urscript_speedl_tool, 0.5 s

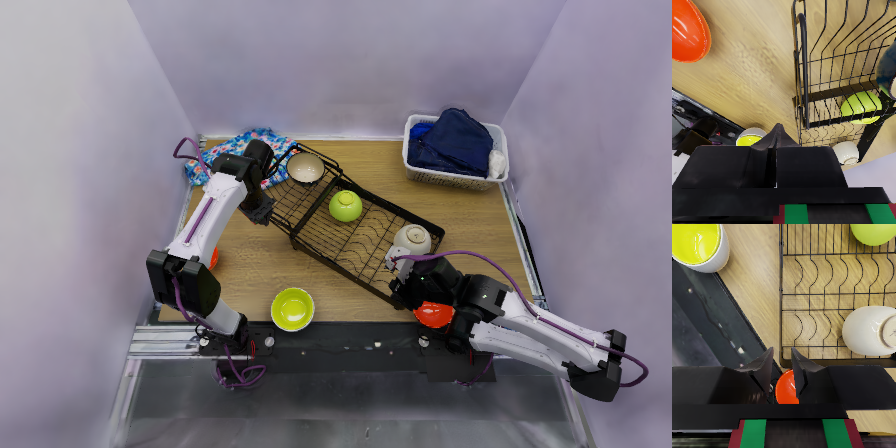R 162 824 268, -60 71 37, 53 1 85, 28. L -192 764 445, -15 97 21, 67 -6 74, 0. Camera 949, 1 87 49, 100 -1 0

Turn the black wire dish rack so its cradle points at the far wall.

speedl(in_tool([0.000, 0.000, 0.000, 0.00, 0.00, 0.00]), a=5) # right
rq_move(170) # right
speedl(in_tool([0.000, 0.000, -0.001, 0.00, -0.01, -0.01]), a=5) # left
rq_move(255) # left
